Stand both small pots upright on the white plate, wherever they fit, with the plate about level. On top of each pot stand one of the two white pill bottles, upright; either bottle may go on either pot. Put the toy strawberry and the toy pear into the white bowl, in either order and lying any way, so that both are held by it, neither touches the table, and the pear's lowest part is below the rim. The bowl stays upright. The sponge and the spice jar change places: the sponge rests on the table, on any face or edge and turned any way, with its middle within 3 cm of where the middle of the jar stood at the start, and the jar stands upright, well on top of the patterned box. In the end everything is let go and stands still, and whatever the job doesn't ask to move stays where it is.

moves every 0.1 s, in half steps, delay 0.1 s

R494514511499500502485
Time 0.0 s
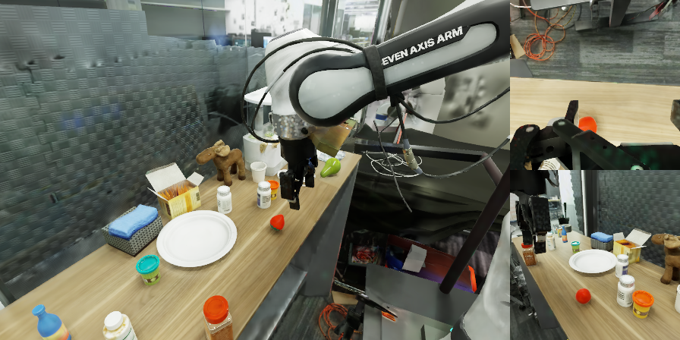C529 R527589373518598499449508414082e617495316

R489526522501502504485
R480544538501502509487
R476556549501502511500
R474564557501502511500
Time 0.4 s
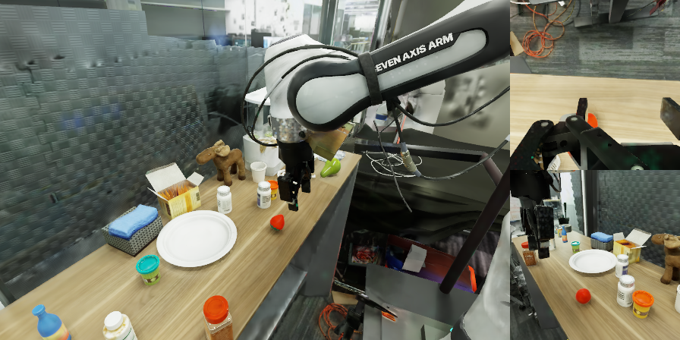C529 R526592376516599499448508415067e615495317

R473566559500502513500
R473564559500502513500
R471564558498502512500
R472560554498502514500
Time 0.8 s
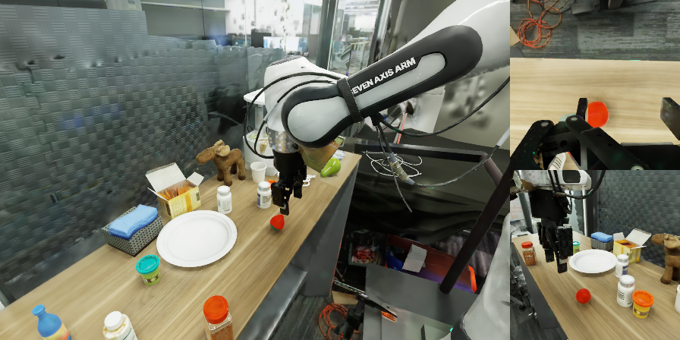C529 R522602384511599500446506416067e610496321

R472556550498500512500
R476544541499500510500
R479536533499500510500
R480528529499500510500
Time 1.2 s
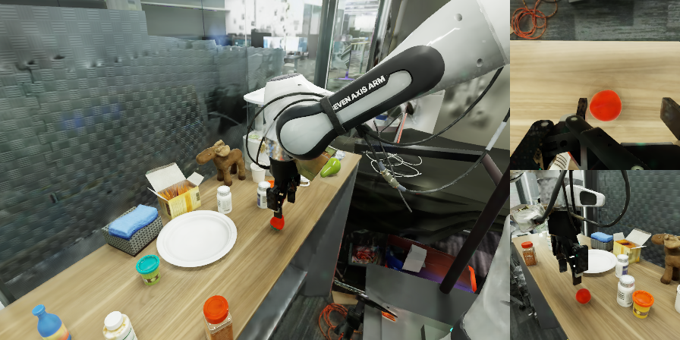C529 R519610390506600500445504416067e604496326

R483522528499500510500
R485518527499500508500
R489512522498500506500
R490510520
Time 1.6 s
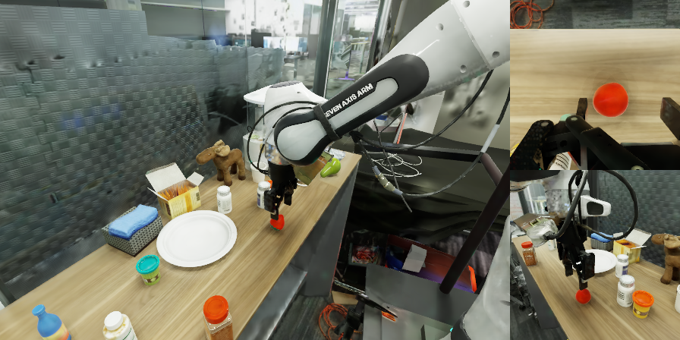C529 R517614393504600500445502417067e601497328

R488510519498500506500
R485510520500500506500
R484512522500498506500
R487508521498498506500
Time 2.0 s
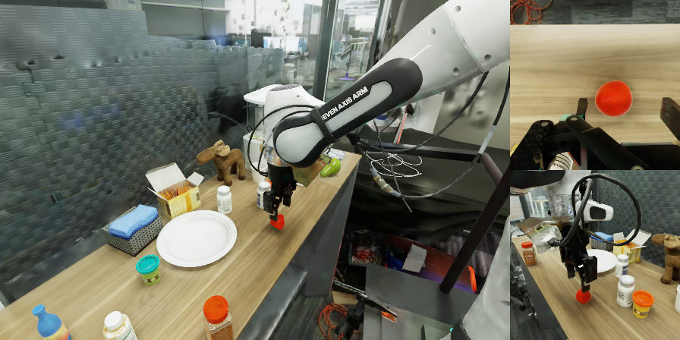C529 R516616394503600500444502417067e600497329

R490504518
R491500516
R491498514
R490498512
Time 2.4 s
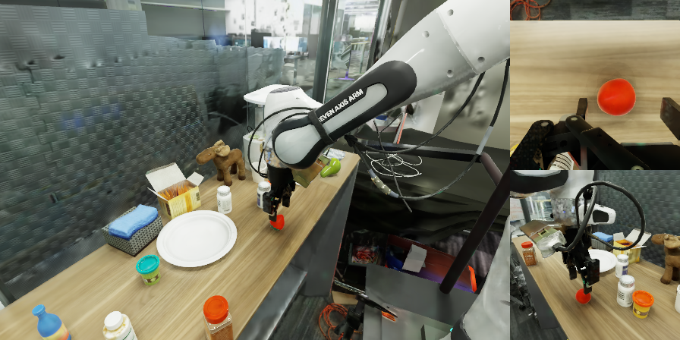C529 R516617395502600500444501417067e599497330

R493498510
R496500507
R497500503
hold
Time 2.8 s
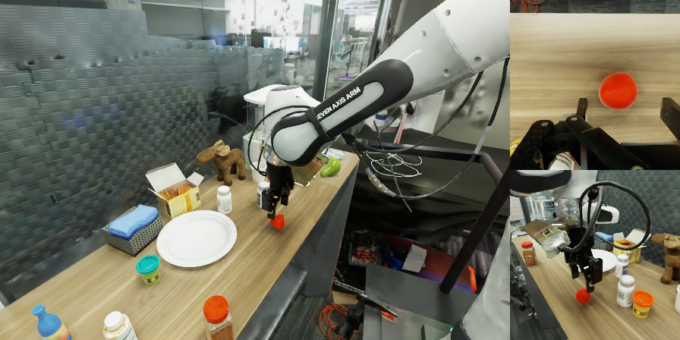C529 R515617397500600499445500417067e598498330

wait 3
R503514497
R504528495
R504540495
R506544494
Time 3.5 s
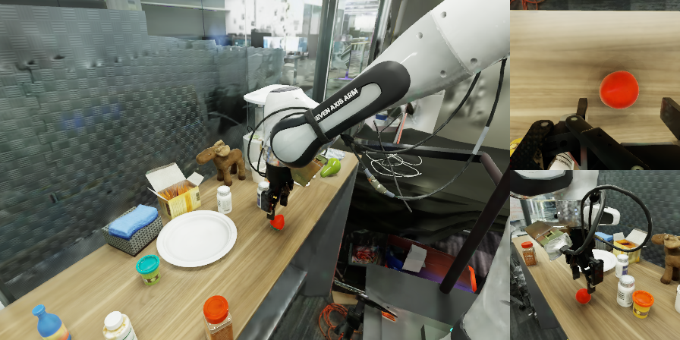C529 R515618397500600499445500417067e597498331

R506540494
R506532494
R506526494
R506522494
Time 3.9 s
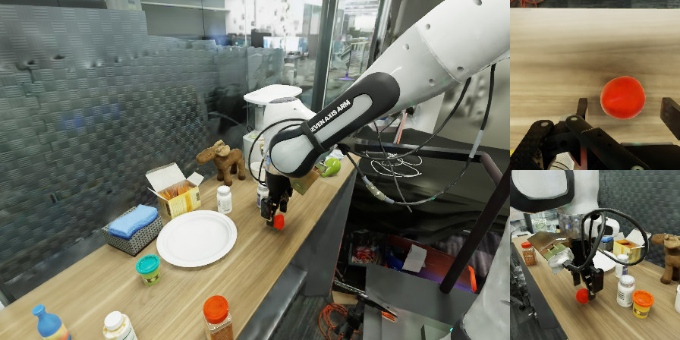C529 R515624397501600499445500417067e595499333

R506522494
R506522494
R506516494
R506510494
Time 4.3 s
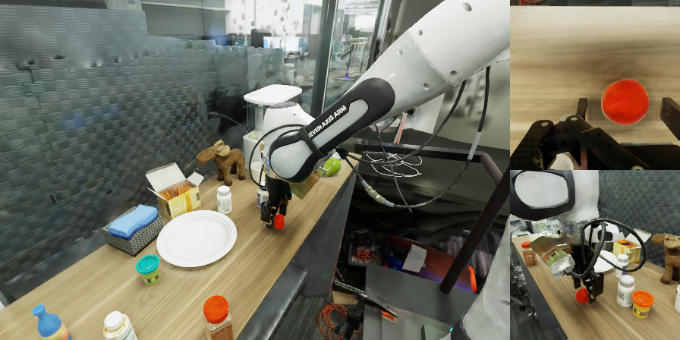C529 R514627397500600499445500417067e593499334

R506506494
R508502494
R506502494502500501460
R506502495502500501460
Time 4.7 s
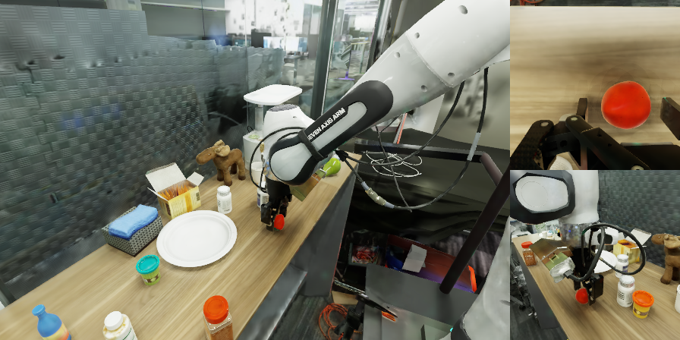C529 R515628397500600499445500417066e593500334

R506500495502500501460
R503496497502500501460
R503494497500500500460
R503494497500500500460
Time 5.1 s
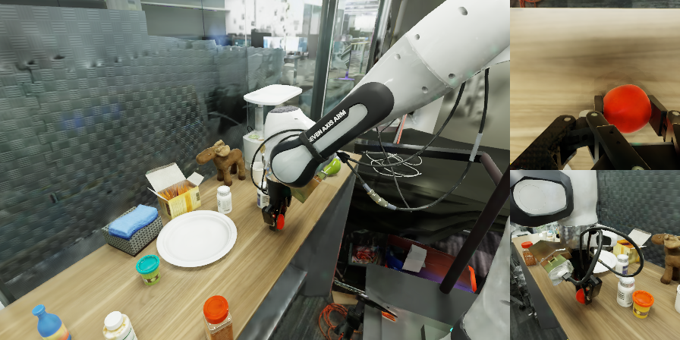C529 R515629397500600500445500417040e593500334

R503494497500500500460
R503494497500500500460
R503494499
R503496499
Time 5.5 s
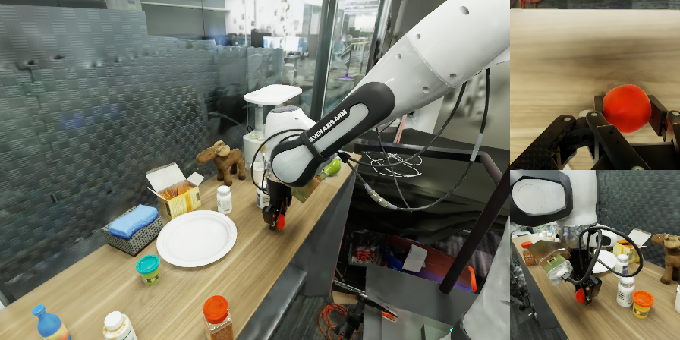C529 R515628396500600500445500417040e593499334

hold
hold
hold
hold
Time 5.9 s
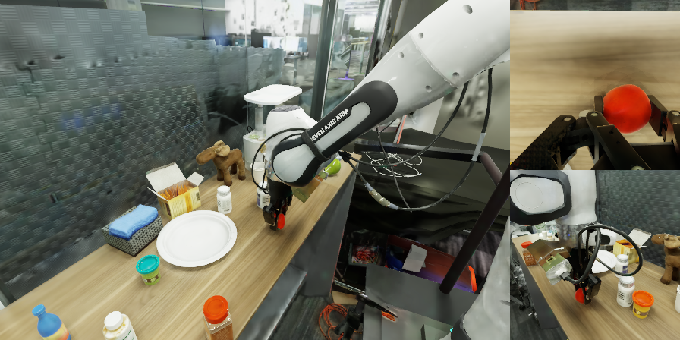C529 R515628396500600500445500417040e594499333

R499478502
R501456503
R503434524
R504418545503500499490
R510422568
R513432584503500499490
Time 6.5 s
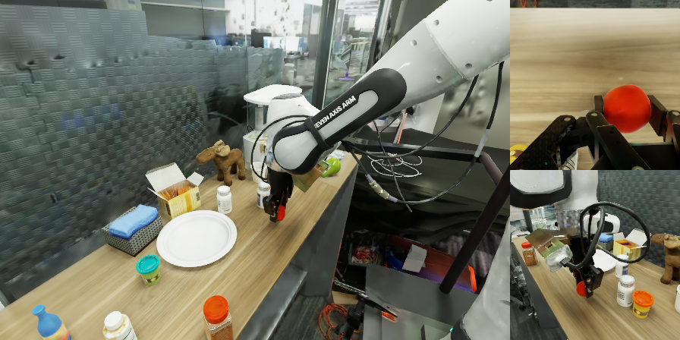C529 R515620399498600500444499417040e597498332

R520448590
R521458593503498497490
R522468595503498497490
R523478598503498497490
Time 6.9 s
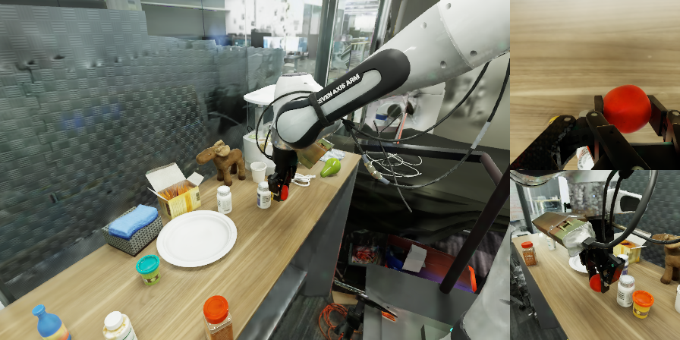C529 R518611411496600502444500417040e599498332

R527488599503498497490
R529494600
R529498600503498497490
R530498598
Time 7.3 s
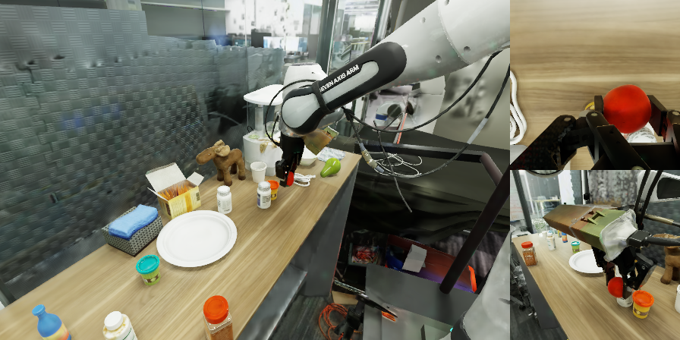C529 R524607424495600505444502417040e599498335

R530496598503500499490
R532496596
R532496596502500501490
R533496594
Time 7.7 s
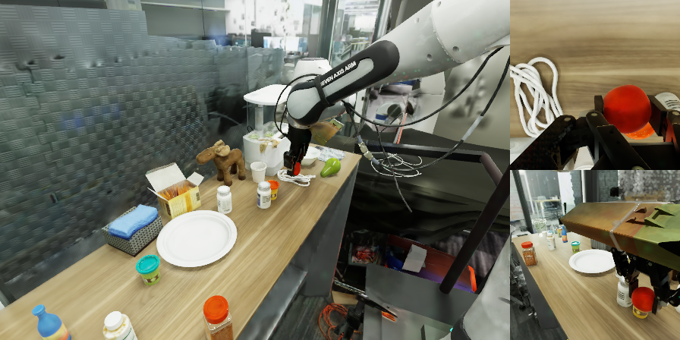C529 R531605437495600508444504417040e598499338

R533496594502498501490
R532498596
R532500596502498501490
R534504597
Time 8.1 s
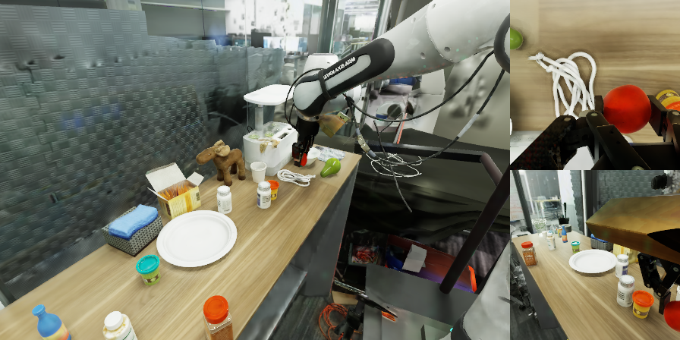C529 R538603449493599511444505417040e598501342

R534508599502498501490
R534510599
R531514600502500501490
R528516603
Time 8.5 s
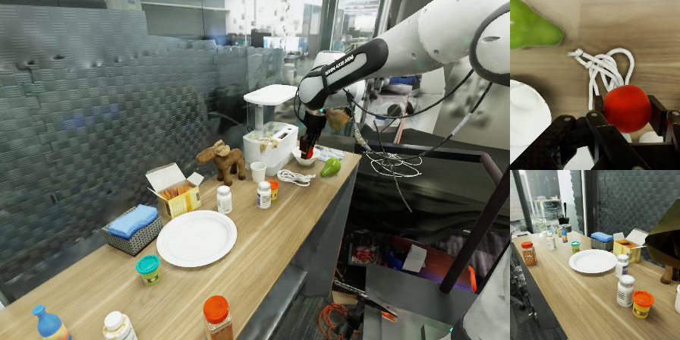C529 R546602461492599513444506417040e596503347

R525518605502498501490
R523520606502498501490
R520524607502498501490
R518526609502498501490
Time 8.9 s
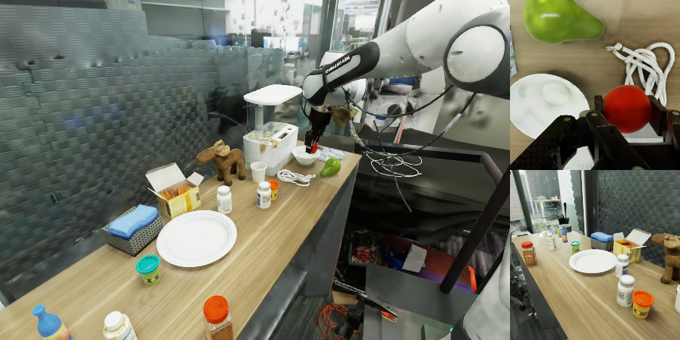C529 R552603474490598515444507418040e594507354

R513528609502498501490
R509528604
R500526584500498500490
R493526573
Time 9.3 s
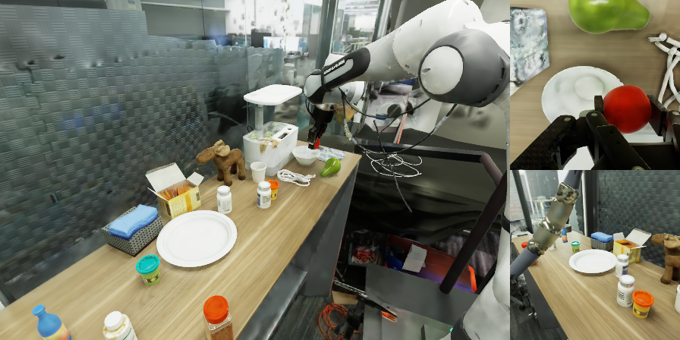C529 R556604487490598518443509418040e592512362

R488526563499498502490
R486524556
R488522551
R487520540
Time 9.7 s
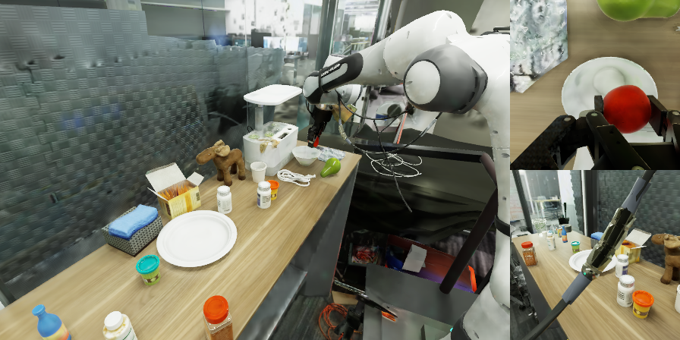C529 R557606495489598519443510418040e591517368

R487518536
R486518531497498501490
R486518531
R486520531
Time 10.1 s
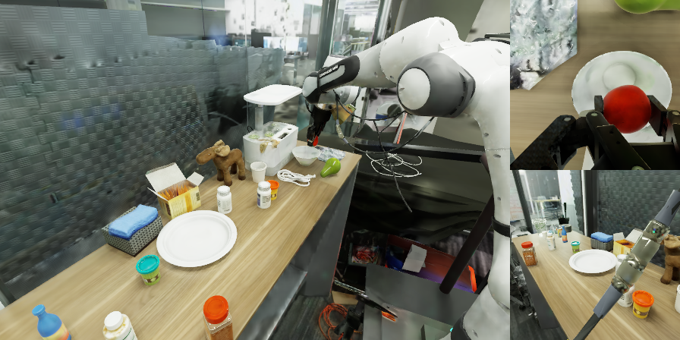C529 R558607499489597520443510419040e590520371

R488520532497496501490
R488520525
R488518519
R485516514
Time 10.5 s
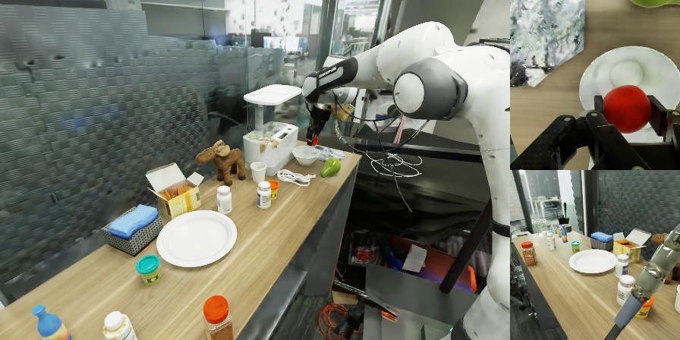C529 R558607501489597520443510418040e590522373

R484516510
R484514510
R489514509
R493510508
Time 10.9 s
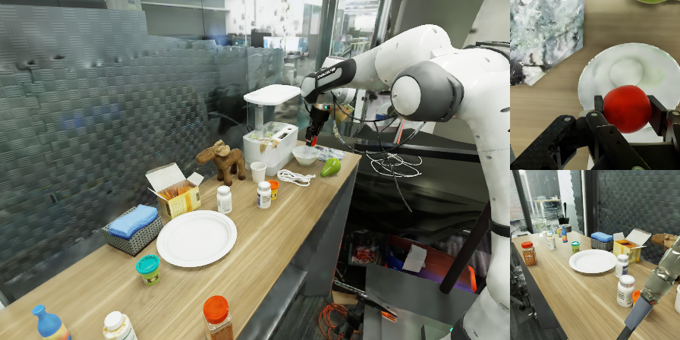C529 R557609502488598519444509418040e590523374

R498504506
hold
hold
R501496498
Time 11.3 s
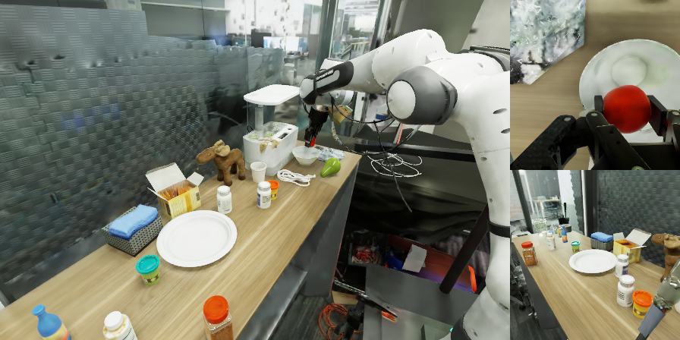C529 R556610503488598518444509417040e589525376

R499498496
R499500496
R501500496
R501500496
R501500496
R501500496
R501500496
R494510487
R486520479
R488532479
R490536484
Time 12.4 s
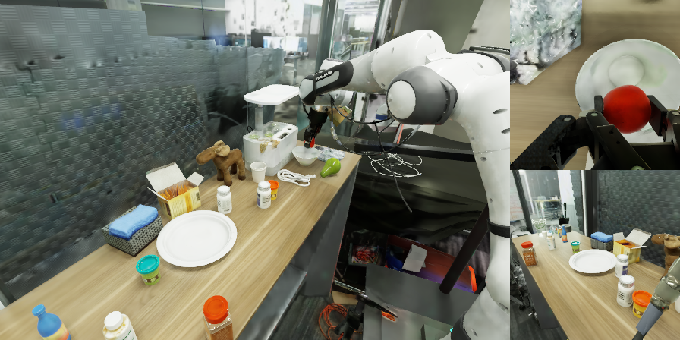C529 R555611502488598517445508417040e589525376

R495532494
R496528499506502500490
R497518503506502500490
R496518505506502500490
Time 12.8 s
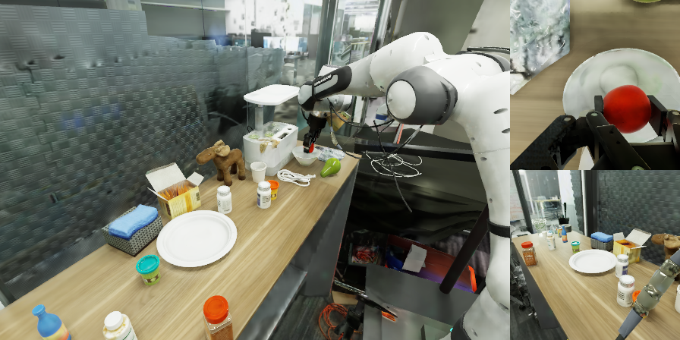C529 R555616500488598516445507417040e589525375

R496518505506502500490
R496520507506502500490
R496524507506502500490
R495520509506502500490
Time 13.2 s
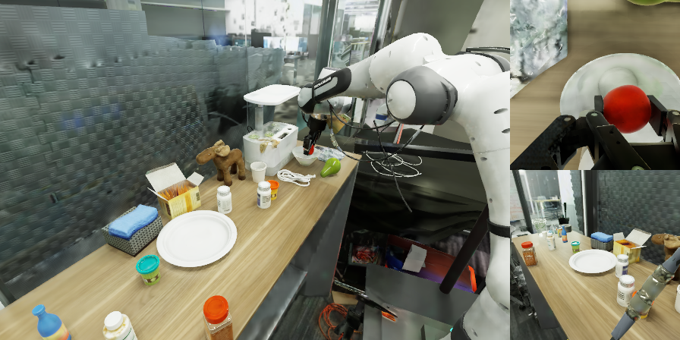C529 R555618500488598516444507417040e589525375

R495516509506502500490
R495510509506502500490
R495506509506500500490
R495504509506500500490
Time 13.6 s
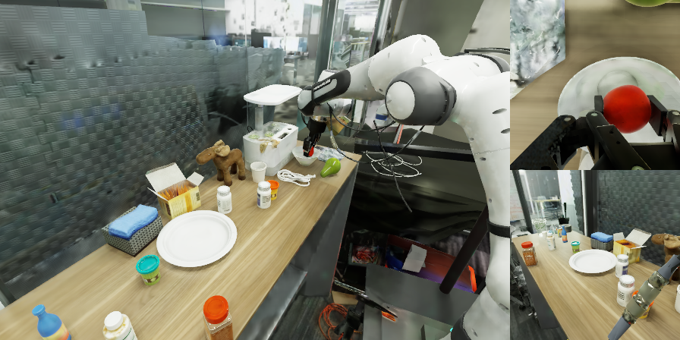C529 R555619499488598516444507417040e588526376

R495504509506500500490
R496506507
R496504505
R499502502
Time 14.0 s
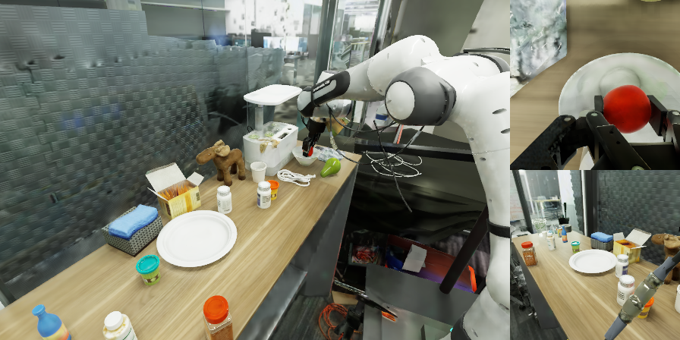C529 R554620500488598518444508417040e588526376

R501500503
hold
R504500501
hold
hold
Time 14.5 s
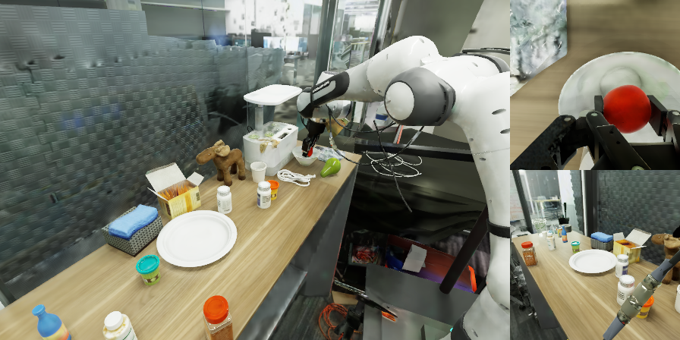C529 R554620501488597519444509418040e588526376

hold
hold
hold
R500500500500500500514
R500500500500500500514
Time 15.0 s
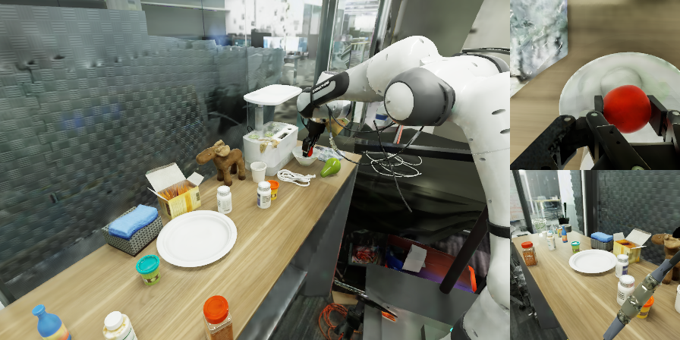C529 R554620501488598519444509418040e588526376

R500498500500500500514
R500496500500500500508
R500478500
R500460500
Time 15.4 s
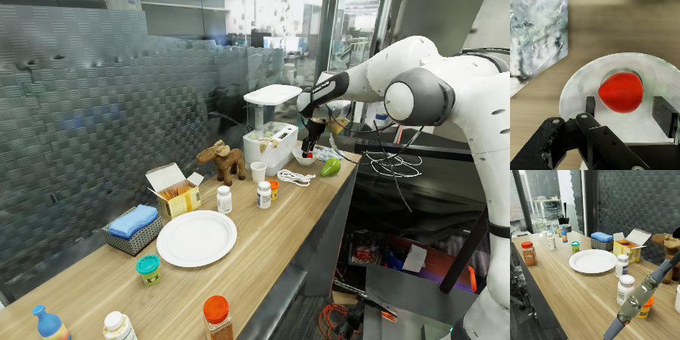C529 R554620501488598519444509418054e588526375

R512436489499488502529
R526418477497478501529
R542422459493466502526
R554432448491458503518
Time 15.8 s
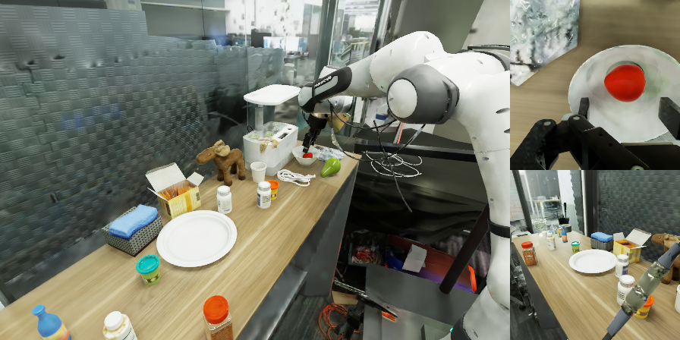C529 R555614501487597520450511414069e589524374

R559454439488454505509
R557472434487450506500
R553488431487450506500
R552496430490450505500
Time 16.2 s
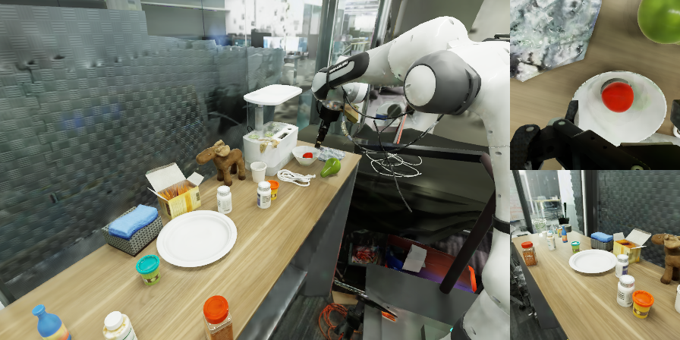C529 R564608497483598514470508405082e595519372

R549502432490450505500
R545504432490452505500
R532500445490464505500
R527498450491468503500
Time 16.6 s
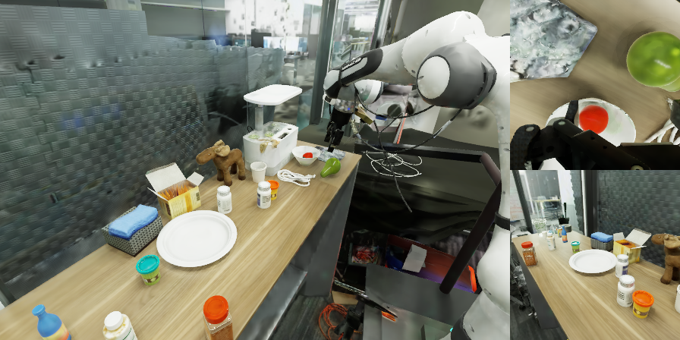C529 R573610490480598506494505400082e600517370

R521494454492472504500
R520494458492474504500
R519492460492478504500
R515490465493484502500
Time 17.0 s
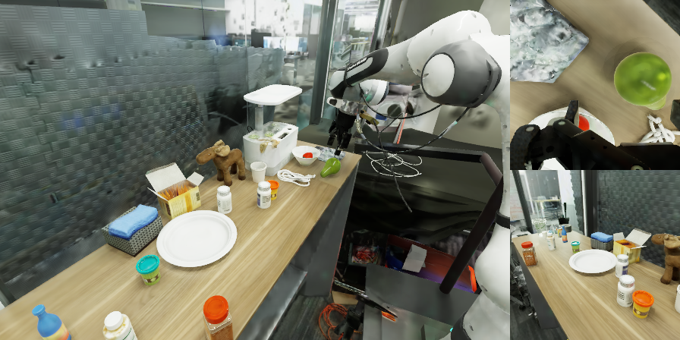C529 R576612487479598501508503400082e601516370

R512490468495486503500
R510492468495488503500
R510494468493486502500
R513494466493486502500
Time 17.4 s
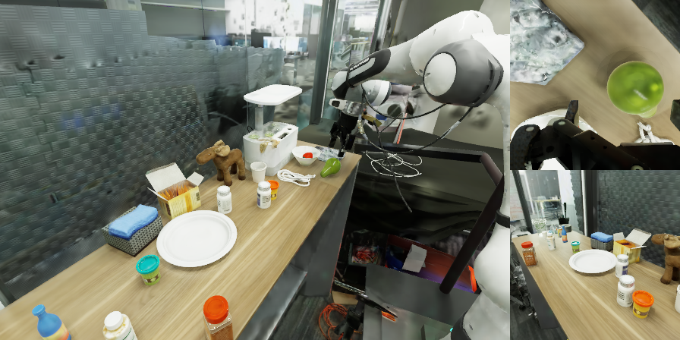C529 R578613485479598499514502401082e602516370

R512492470495490503500
R508488475495494503500
R505486477495496503500
R503484478
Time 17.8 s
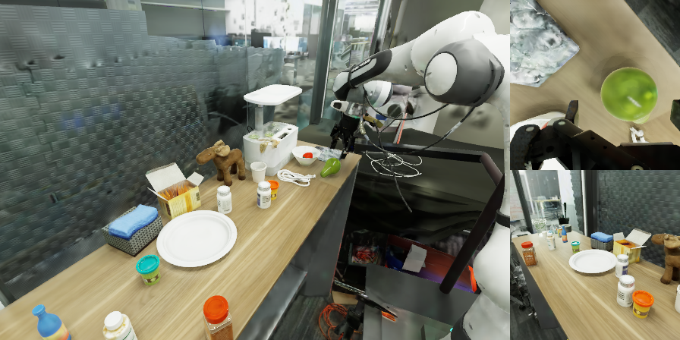C529 R580614484479598497519501402082e603516370

R501484477
R500484479
R504484482
R504488487
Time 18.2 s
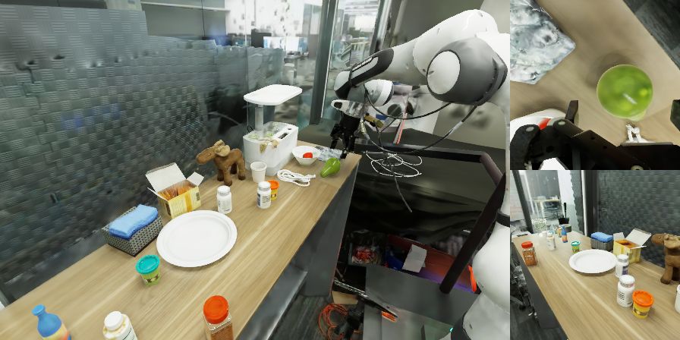C529 R579613482477597496519500402082e604515370

R504494493
R503502497
R502506501
R503506503
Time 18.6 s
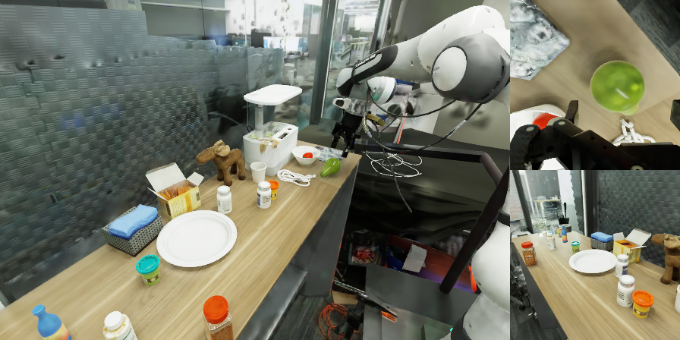C529 R579612481477597495520500402082e605514369

R503504505
R503502505
R500502506
R500502506
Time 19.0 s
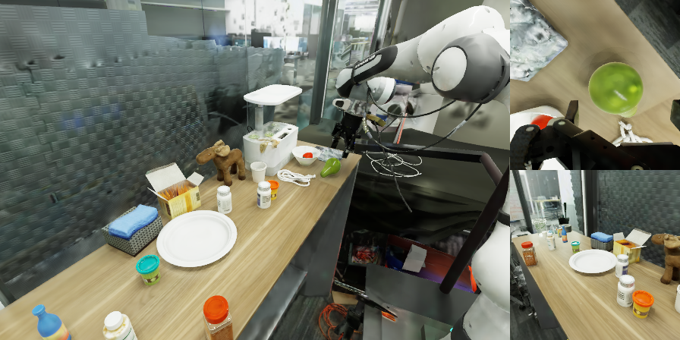C529 R580612480477597495520499402082e604514369

R500502506
R500502506
R500502506
R497520503
R494540500
R494538500
R489546501
R487544502
R487542502
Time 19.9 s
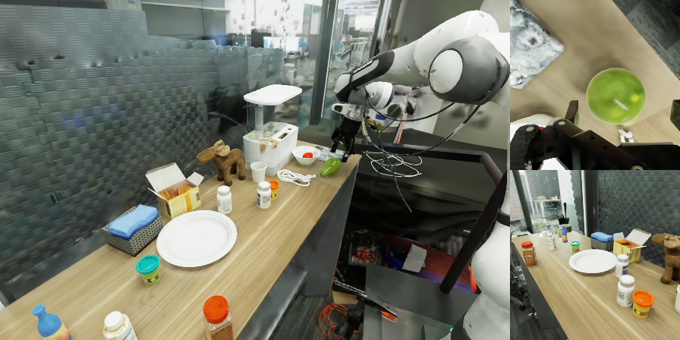C529 R579617480478597494520498402082e604515370

R487536502
R489526503
R489522503
R489520503
